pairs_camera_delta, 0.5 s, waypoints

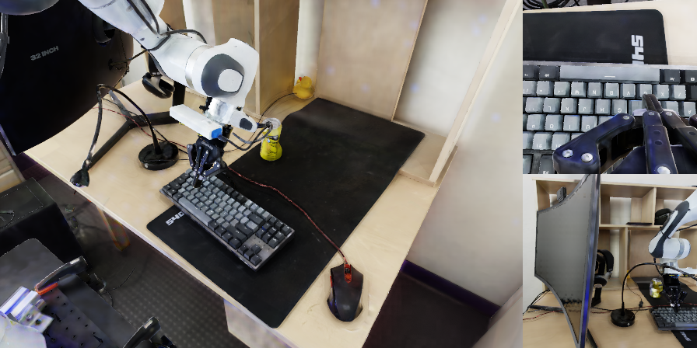R -160 22 835, -36 89 28, -73 -46 50, 0. Camera 633, -1 -75 -66

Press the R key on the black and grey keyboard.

position x=+9 y=+19 z=+20 rotation rx=+0.2 ry=+1.6 rz=-1.0
